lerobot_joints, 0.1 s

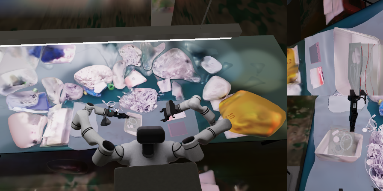R joints 33 68 -97 -109 -81 -85 136, 283 -128 220, 6 53 -84, 100 0 7, 63. L joints -51 -68 176 52 177 -67 -139, 323 144 113, -3 -80 -59, 7 59 -80, 13. Camera -142 33 1376, 46 -2 -89, -5 -100 0
{"right_j1.pos": 33.3, "right_j2.pos": 67.6, "right_j3.pos": -96.6, "right_j4.pos": -108.6, "right_j5.pos": -81.2, "right_j6.pos": -84.7, "right_j7.pos": 136.0, "right_grip.pos": 98, "left_j1.pos": -51.1, "left_j2.pos": -68.0, "left_j3.pos": 176.1, "left_j4.pos": 51.9, "left_j5.pos": 177.3, "left_j6.pos": -66.9, "left_j7.pos": -138.6, "left_grip.pos": 21}

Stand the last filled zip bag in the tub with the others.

{"right_j1.pos": 33.3, "right_j2.pos": 67.6, "right_j3.pos": -96.6, "right_j4.pos": -108.6, "right_j5.pos": -81.2, "right_j6.pos": -84.7, "right_j7.pos": 136.0, "right_grip.pos": 100, "left_j1.pos": -50.9, "left_j2.pos": -67.6, "left_j3.pos": 176.0, "left_j4.pos": 51.9, "left_j5.pos": 177.2, "left_j6.pos": -67.2, "left_j7.pos": -138.6, "left_grip.pos": 22}
